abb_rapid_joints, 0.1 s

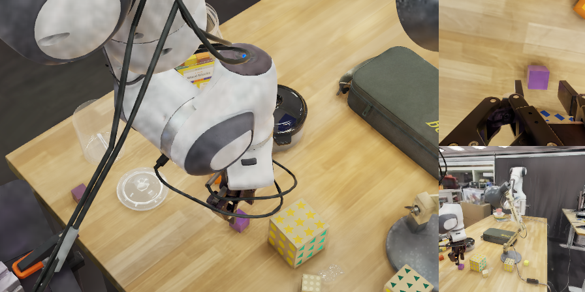R joints 0 27 5 -140 -10 167 81, 468 54 59, -1 1 -100, 93 36 0, 44. Camera 127 -459 1000, 32 53 -78, 86 -51 0
MoveAbsJ [0.1,27.5,4.7,-139.5,-9.6,167.1,81.4], vmax, fine, tool0;
g_MoveTo 44.0;

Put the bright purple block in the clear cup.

MoveAbsJ [1.7,32.7,3.0,-137.2,-9.7,170.2,82.5], vmax, fine, tool0;
g_MoveTo 43.3;
